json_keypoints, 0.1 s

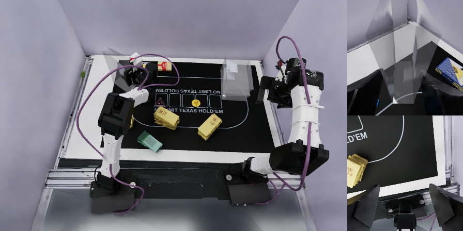R 254 -389 252, 39 -12 -91, -31 -95 -1, 86. L 543 234 158, 68 73 -8, 74 -68 -1, 62. Camera -147 67 933, 48 -6 -88, -8 -100 2
{"right": {"points": [207.2, -374.3, 361.7, 270.3, -338.2, 252.5, 237.4, -439.0, 251.6]}, "left": {"points": [461.8, 146.2, 167.3, 572.8, 206.6, 157.6, 512.8, 261.9, 158.7]}}

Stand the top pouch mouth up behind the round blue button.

{"right": {"points": [207.2, -375.8, 361.8, 270.5, -340.5, 252.4, 236.7, -441.2, 252.0]}, "left": {"points": [457.4, 150.6, 161.4, 560.8, 219.0, 152.0, 512.1, 261.9, 152.5]}}
